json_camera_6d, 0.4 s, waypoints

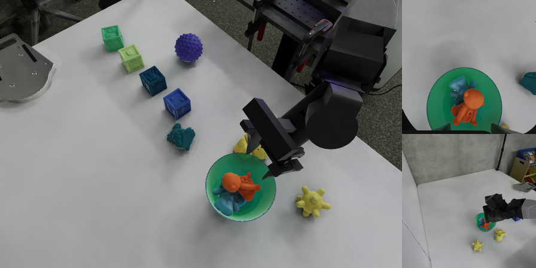R 117 58 514, -60 60 53, -45 -80 40, 57. Camera 627, -1 -45 -89
{"arm": {"position": [0.117, 0.058, 0.514], "rotation": [-0.663, 0.000, -0.748, -0.451, -0.798, 0.400], "gripper": 0.057}}

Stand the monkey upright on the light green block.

{"arm": {"position": [0.075, 0.098, 0.561], "rotation": [-0.681, 0.002, -0.732, -0.431, -0.809, 0.399], "gripper": 0.057}}
